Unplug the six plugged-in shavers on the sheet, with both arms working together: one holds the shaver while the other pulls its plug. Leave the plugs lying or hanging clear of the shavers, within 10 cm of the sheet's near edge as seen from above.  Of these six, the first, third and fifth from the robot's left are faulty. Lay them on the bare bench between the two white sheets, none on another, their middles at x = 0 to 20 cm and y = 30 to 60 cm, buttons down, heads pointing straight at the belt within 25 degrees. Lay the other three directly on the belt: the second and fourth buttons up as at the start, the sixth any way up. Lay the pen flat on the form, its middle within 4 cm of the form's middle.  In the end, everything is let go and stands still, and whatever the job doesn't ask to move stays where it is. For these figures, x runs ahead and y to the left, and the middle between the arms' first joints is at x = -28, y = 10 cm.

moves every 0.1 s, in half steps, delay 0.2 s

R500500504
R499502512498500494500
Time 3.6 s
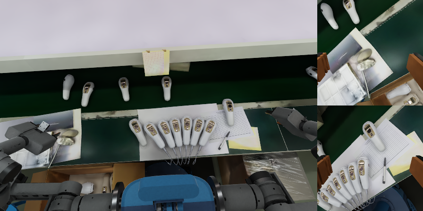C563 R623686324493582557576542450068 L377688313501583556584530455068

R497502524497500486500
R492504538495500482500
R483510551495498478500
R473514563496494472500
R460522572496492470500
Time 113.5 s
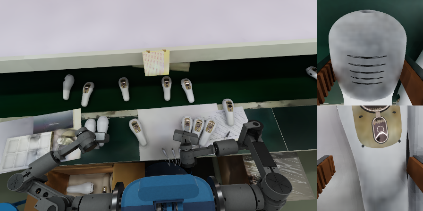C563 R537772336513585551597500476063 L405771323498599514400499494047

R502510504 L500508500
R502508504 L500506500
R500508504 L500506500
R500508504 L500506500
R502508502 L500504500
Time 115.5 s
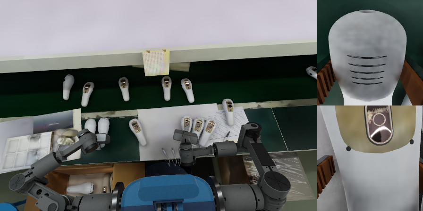C563 R537778338513585551597500476063 L405776323498599514400499494047

hold
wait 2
R500500500500502500460 L500500500500500498515
R500500500500502500460 L502500500500500498515
R500500500500500500460 L500500500500500500507
R500500500500500500460
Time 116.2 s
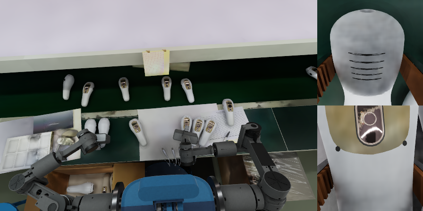C563 R537778339513585551597500475052 L405777323499599515400500494063

R502500500500500500460
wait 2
R500488500 L500490500
R500476500 L500480500
R500472502 L500476500
R500472502 L500476500
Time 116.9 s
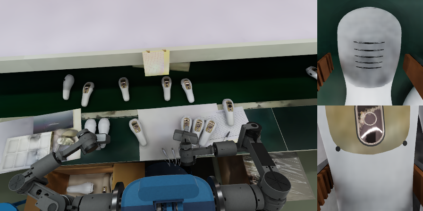C563 R537776338513586550597500476052 L406775323499599514400500494061

R500472500 L500476500
R500474500 L500478500
R504476502502502500490 L500478500
R506474504502504500490 L500478500
R512476507500510500490 L500476502
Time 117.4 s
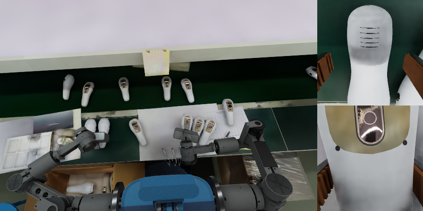C563 R537769338513585550597500475052 L406769323499599514400500494061

R517480511500516500490 L500476502
R517480511502518498490 L500476500
R516482509502516498490 L500478500
R516482509500514500490 L500478500
R519482511500516500490 L500478500
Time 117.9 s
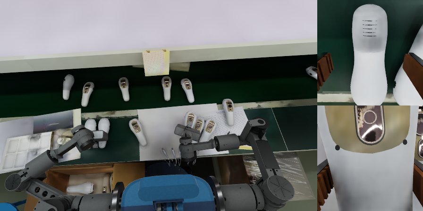C563 R541764340520585549593500462051 L406763323499599514400500494061

R512490507500510500490 L500488500
R502498502
hold
hold
hold
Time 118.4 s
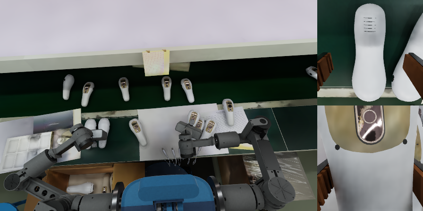C563 R543762342524585547590499456051 L406760323499599515400500494061

L521500513502502496500
L582504541511508485500
L655504563517516473500
L703500561518520463500
L724494542516522459500
L695488519512520465500
L626488503507514476500
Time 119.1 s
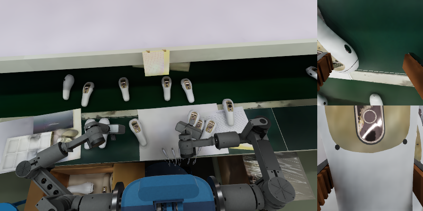C563 R543762342524585547590499456051 L447759337528592527404527509061

L546496499503506490500
L508500500
hold
hold
hold
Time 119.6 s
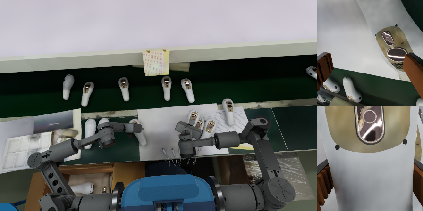C563 R543762342524585547590499456051 L463758338539588527408536516061

hold
L518504499500500498500
L564516497503506488500
L623526489503512474500
L666528471502516464500
L689520448502518456500
L694502426501520452500
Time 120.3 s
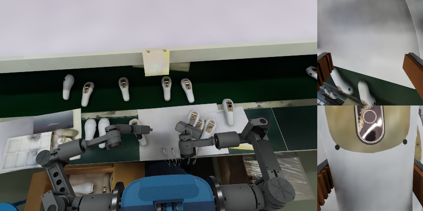C563 R543762342524585547590499456051 L487762335556579526417551524061

L677484415497518454500
L636476423496514462500
L581480446497510476500
L531492480498504492500
L506498496
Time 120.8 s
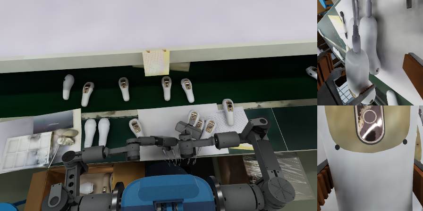C563 R543762342524585547590499456051 L527760317584552515446577532061

hold
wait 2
L518512505502500498500
L549532513504502498500
L556532509504504500500
L528514502
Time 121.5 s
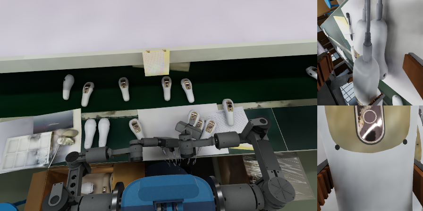C563 R543762342524585547590499456051 L533763319584552515446577534061

L506502498
hold
hold
hold
L500500500500500500460
L500500500500500500460
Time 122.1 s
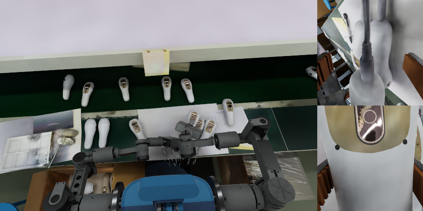C563 R543762342524585547590499456051 L536765319584552515447577536061

L500500500500500500466
L500500500500500500476
L500500500500500500492
L500500500500500500492
L500500500500500500492
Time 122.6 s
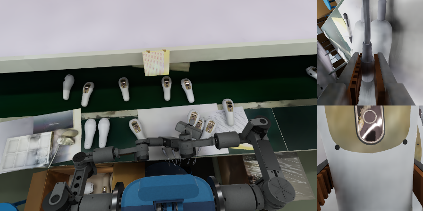C563 R543762342524585547590499456051 L536765319584552515447577536009

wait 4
L497504488
L486508465
L484506461
L493504482
hold
hold
hold
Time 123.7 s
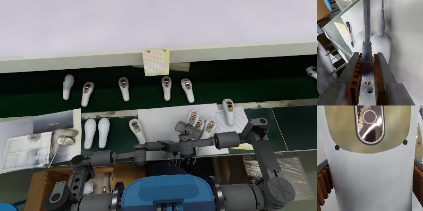C563 R543762341523585547590500456051 L534766313585551515447577536009

hold
R504498508500498500490
R512492529498492498490
R521486555496488496490
R530474580494484498490
R537462594496480500490
R541448600500480502490
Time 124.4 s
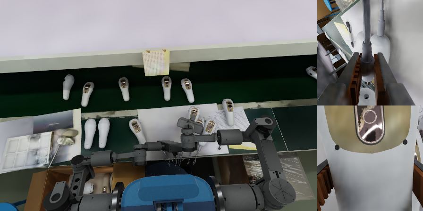C563 R547759352521586546594496465051 L534766313585551515447577536009

R541440596502482504490
R539438588506484504490
R532446568506486504490
R520464539504492504490
R507486514
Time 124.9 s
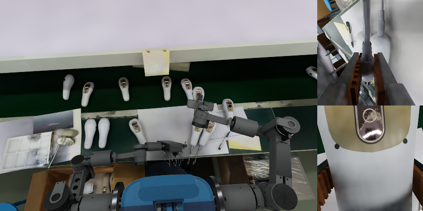C563 R557744376510585551598499483051 L534766313585551515447577536009

hold
hold
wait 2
R500504504
R497516518496494500490
R496532538494490502490
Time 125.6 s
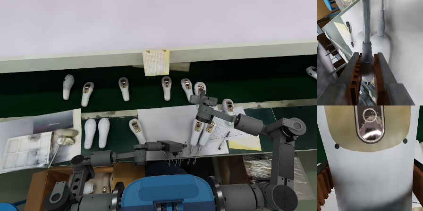C563 R558742379508585552599501483051 L534766313585551515447577536009

R499546554492488506490
R503556564492484506490
R512560575496484504490
R520564575500482504490
R532566576502484502490
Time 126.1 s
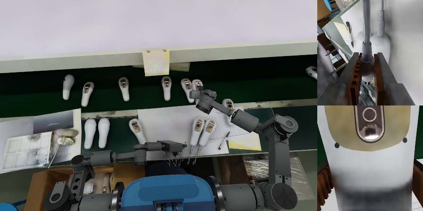C563 R559754395499588548600502497051 L534766313585551515447577536009

R540562570504488500490
R547556561506490498490
R545548549506492498490
R540536536506494496490
R523520519
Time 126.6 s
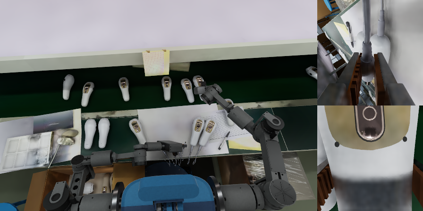C563 R571770413493586551599501510051 L534766313585551515447577536009

R508508506
hold
hold
hold
hold
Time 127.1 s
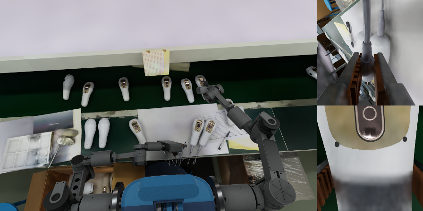C563 R574772415494585553599500511051 L534766313585551515447577536009

R502504500 L502508498501498510492
R500506500 L506516496501496520492
R500508500 L510516497501498522492
R500508498 L510514497501498522492
R500508498 L508514496501498518492
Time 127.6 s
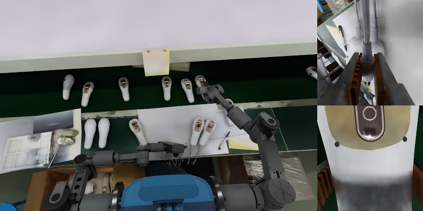C563 R574773415494585552599500512051 L535769312578561516438570534009

R500506500 L506510498501500512492
R500504500 L502510498500500508492
R500504500 L502510498500498506492
R500506500 L502510500500498506492
R500506500 L502510498500500506492
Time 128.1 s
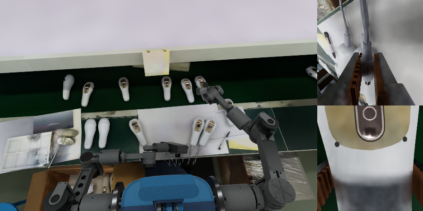C563 R574775415494585552599500512051 L536772312570570517429562533009

R500504500 L502510498
R500504500 L502508500502500504492
R500504500 L502506500
R500504500 L502506498
R500504500 L500506500
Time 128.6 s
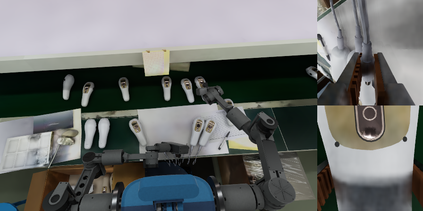C563 R574776415494585552599500512051 L537774312567572518427559534009

R500504500 L500506500
R500504500 L500504500
R500504500 L500504500
R500504500 L500506500
L500504500
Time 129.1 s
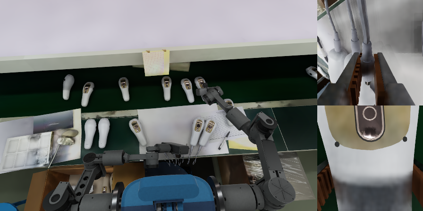C563 R574777415494585552599500512051 L537776312566573518426559533009

R500504500 L500504500
R500504500 L500504500
R500504500 L500504500
L500504500
R500504500 L500506500
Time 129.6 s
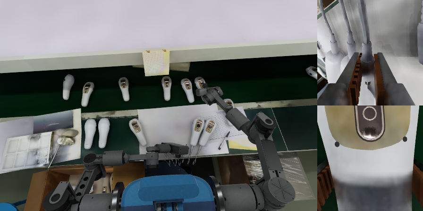C563 R574778415494585552599500511051 L536777312566573518426559533009

L500506500
hold
hold
hold
hold
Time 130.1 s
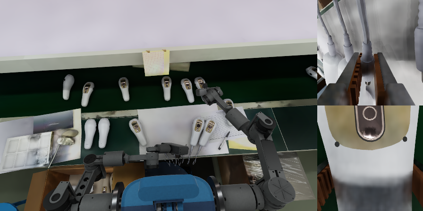C563 R574778415494585553599500512051 L536778312566573518426559533009

hold
R500500500500498500514 L500500500500500502514
R500500500500500500510 L500500500500500502512
hold
hold
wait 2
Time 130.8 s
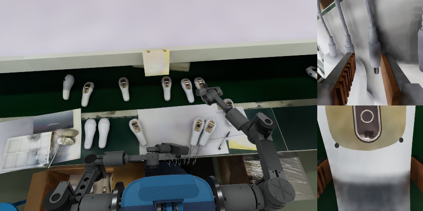C563 R574778415493585553599500512061 L537778312566573518426559533021

hold
R500488500 L500492500
R500476500 L500484500
R500472500 L500482500
R502478500 L500486500
R502478500 L498486500
R500474500 L494484500
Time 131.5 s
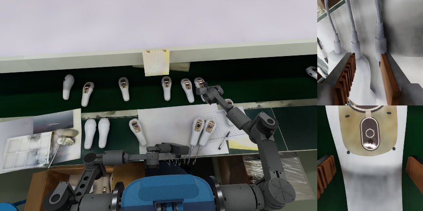C563 R573773415494585553599500512061 L537775312566573518426559534021

R500472502 L494484502
R500478502 L494486502
R500478500 L492486500
R500474500 L490486499
R502472500 L490486499
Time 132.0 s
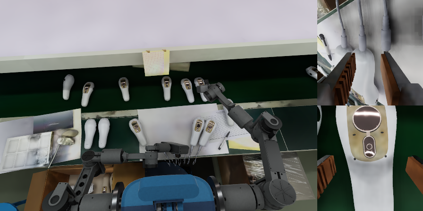C563 R573767415494585553599500512061 L535771312566573518426559534021

R500472500 L490486499
R500472500 L490486501
R500470500 L490484501
R502472500 L490484499
R500482502 L494492500
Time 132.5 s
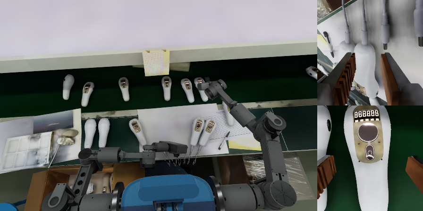C563 R573759415494585553599500512061 L533767312566573518426559534021

R500496502
hold
hold
hold
L498500504498498494500
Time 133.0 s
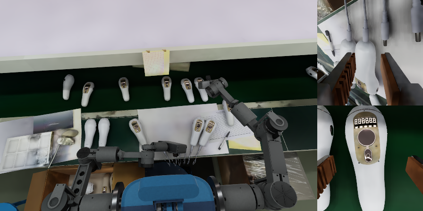C563 R574757416494585553599500512061 L532766312566573518426559534021

L489500511497498482500
L475500515498496470500
L463500512498494466500
L460500504498494470500
L470498500499496482500
L486500499498498494500
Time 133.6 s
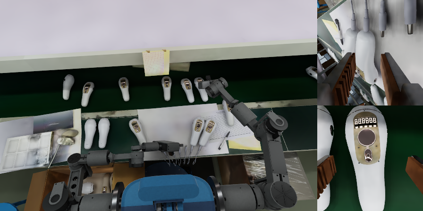C563 R574757416494585553599500512061 L525765314581555520442576530021

hold
hold
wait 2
R496500496
R487504487496500502500
R479510475494502502500
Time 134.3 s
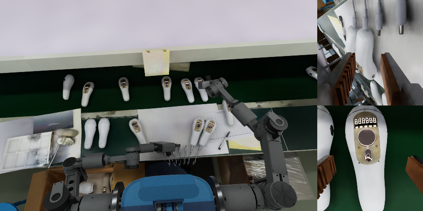C563 R573757415493585553599500512061 L524765314583553520444577529021

R466514462492504502500
R461518450488506501500
R455518437488508499500
R452518429488510499500
R454518421488510497500
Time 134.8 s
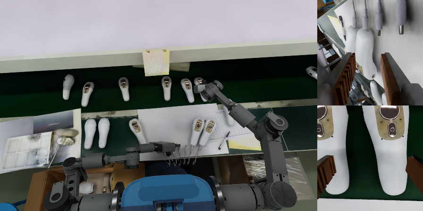C563 R563761404494589545600503507061 L524765314583553520444577529021

R459516416488512495500
R459512408490514495500
R463508406492514494500
R473506406494514494500
R477500407498516494500
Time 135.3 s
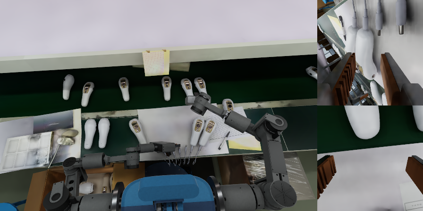C563 R552765380503593536600500493061 L524765314583553520444577529021

R485494409502516492500
R493490413504516492500
R496486418506516494500
R500484426510514497500
R506482434512514497500
